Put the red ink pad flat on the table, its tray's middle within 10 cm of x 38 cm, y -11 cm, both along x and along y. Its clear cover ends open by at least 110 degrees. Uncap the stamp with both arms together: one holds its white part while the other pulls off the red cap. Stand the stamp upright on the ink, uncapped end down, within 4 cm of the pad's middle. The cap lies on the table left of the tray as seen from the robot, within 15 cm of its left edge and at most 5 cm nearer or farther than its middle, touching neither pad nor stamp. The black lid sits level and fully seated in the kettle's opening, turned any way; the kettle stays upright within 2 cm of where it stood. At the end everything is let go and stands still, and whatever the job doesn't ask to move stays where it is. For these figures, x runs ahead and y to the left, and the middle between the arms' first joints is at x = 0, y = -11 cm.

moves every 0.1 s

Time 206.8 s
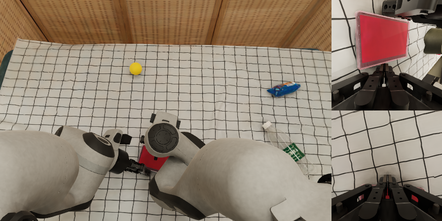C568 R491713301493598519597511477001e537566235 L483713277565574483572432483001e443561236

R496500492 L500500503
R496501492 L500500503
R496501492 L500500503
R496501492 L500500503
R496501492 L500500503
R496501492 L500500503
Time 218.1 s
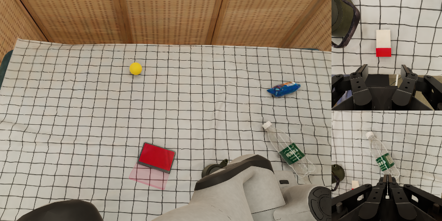C568 R619661293483598501598517502001e569551202 L571698248501600497600499502060e476568225

R509499499 L497494509503497502500
R509499499 L496494508503497502500
R509500499 L496494508503497502500
R508500499 L497494506502497502500
R505501499 L497495504
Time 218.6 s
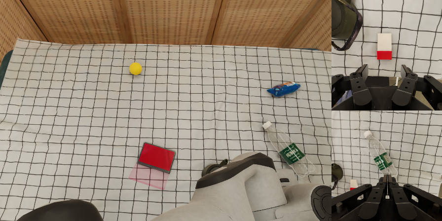C568 R621661293484599500599516503001e569551203 L570698250500600499600500504060e476569225

R502501499 L498496502
L498497500
L498498500
L498498499
L498498500
L498498500
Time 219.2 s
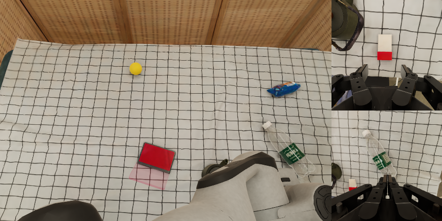C568 R622661293484599499599516503001e569551203 L570697250499600499600501505060e476568225

L498499500
L498500499
L498501499
L498501499
L498501499
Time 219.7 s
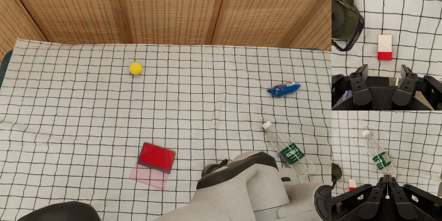C568 R622661293484599499599516502001e569551203 L570697250499600500600501505060e476568225

L498501499
L498501499
hold
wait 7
L501503500
L501506501
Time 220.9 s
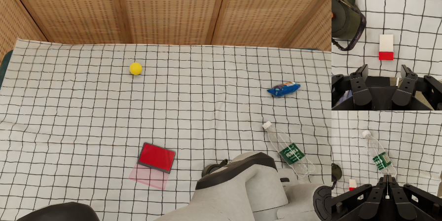C568 R622661293484599499599516502001e569551203 L570697250499600500600501505060e476568225

L502515502
L503523504
L504531504
L506535504
L507535503
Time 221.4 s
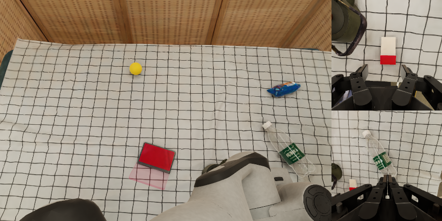C568 R622661293484599499599516502001e569551203 L568702251499600500600501505060e477570226

L508532503
L509527503
L510522503
L511519503
L512516503
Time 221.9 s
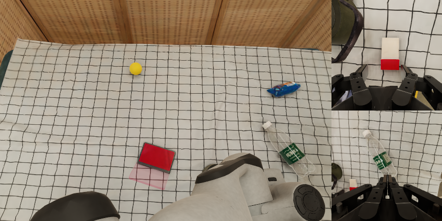C568 R621661293484599499599516502001e569551203 L567709251499600499600501504060e480573228

L512517503
L512518503
L512517503
L512515503
L513513503
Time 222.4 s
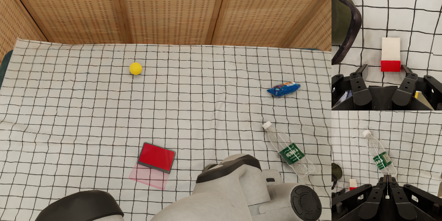C568 R621661293484599499599516502001e569551203 L567711251499600499600501504060e481574228

L513511503
L512510503
L509508502
L505505502
L501501501500500499460
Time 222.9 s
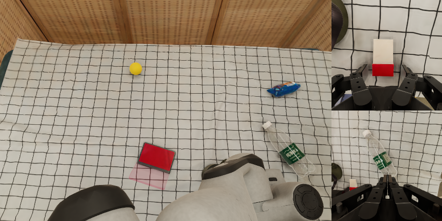C568 R621661293484599499599516502001e569551203 L571715252499600499600501505059e484577230

L499497501501500499460
L498496500501500500460
L497496499501500500474
L496496499500500500481
L496496499500500500481
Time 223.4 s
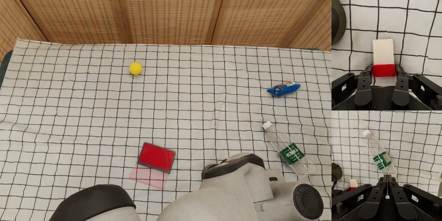C568 R621661293484599499599516502001e569551203 L571715252500600500600500505035e484578230

L496496499500500500481
L496496499
L496496499
L496497499
L496498499
L496499499
L497500499
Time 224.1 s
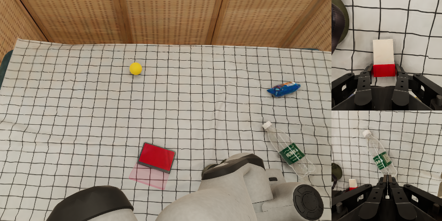C568 R621661293484599499599516502001e569551203 L570714252500600500600500505035e483577230

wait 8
L502501499
L501501499
L501501499
L501498499
L501496499
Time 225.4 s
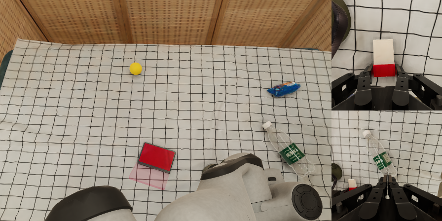C568 R622661293484599499599516502001e569551203 L570714252500600500600500505035e483576230

L501488499
L501480499
L500467500
L498457500
R499500501 L493446501500503501490
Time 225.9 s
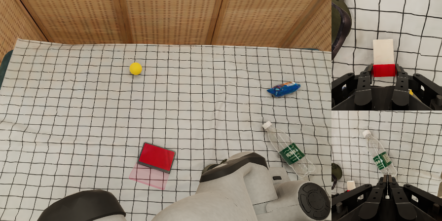C568 R622661293484599499599516502001e569551203 L572706252502600499600498506035e480573228

R498500501 L488439502501505501490
R489500500500500502499 L478440505501509499490
R481500500 L468443507501512497490
R466500500500500505540 L454454511502518494490
R452499500501500507540 L442462515502522493490
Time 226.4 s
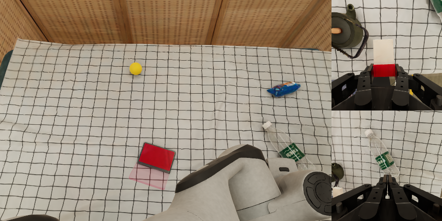C568 R618662293483599498599517502008e568551202 L567686255507600499599492493035e468562221

R436497499501501509540 L431474519504527490490
R424496498501501511533 L426482521506528488490
R440494497502501510521 L440489515506522491490
R436494496502501511510 L442492513508521491490
R456494496502501509500 L460493506507516494490
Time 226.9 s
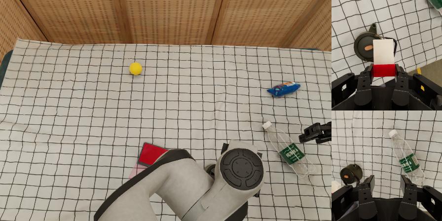C568 R597662294476597498597524502047e565550197 L544681263521598498591480465035e453553210

R446494496501501510500 L460493508507519492490
R459495497501501508500 L467494507506516494490
R445495497501501510500 L460493511507519492490
R457494498501501509500 L464494511507516493490
R445494498501501510500 L457493514508519492490
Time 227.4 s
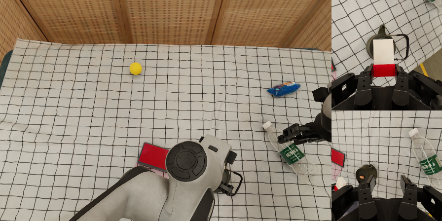C568 R582663293469595498595531502047e564549193 L531680268531595499580473446035e448551203

R458494498501501508500 L464493511507516493490
R445494498501500510500 L455493514509520491490
R434494498501501511500 L446493517511524489490
R421494497501501513500 L436493519514529486490
R414494497501501513500 L429492520515531485490
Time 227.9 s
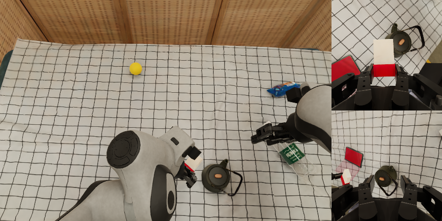C568 R564663293460592498592540502047e562549191 L514681275541591501564473428035e443550199

R413494497501501513500 L426491521517533483490
R415495498501501513500 L426490522518533482490
R416495498501501513500 L427490523520532481490
R417495498501501513500 L429491524521531481490
R418495499501501513500 L438492522520527483490
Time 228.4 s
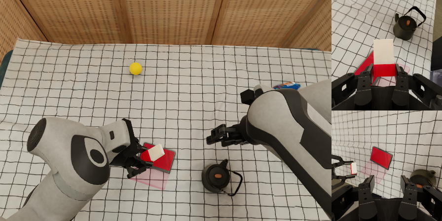C568 R530662291447585497585553502047e561549190 L482680284560580502525484404035e434549199

R418495499501501513500 L448493521518523485490
R418496500501501513500 L464496517514518489490
R418498501500501513500 L474498517511516492490
R424500503500501512500 L486501514506512496490
R430503505500501511500 L492504512503510498490
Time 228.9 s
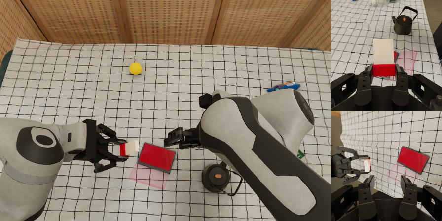C568 R503660289436577499577564502047e559549190 L468677288570571506509500400035e431550201

R443504507500500509500 L497505509500508500490
R452503510500500508500 L500504506499507500490
R464501512501499507500 L500504505499506500490
R473500514501499506500 L500503505499506500490
R482500514501499505500 L500503505499505500490
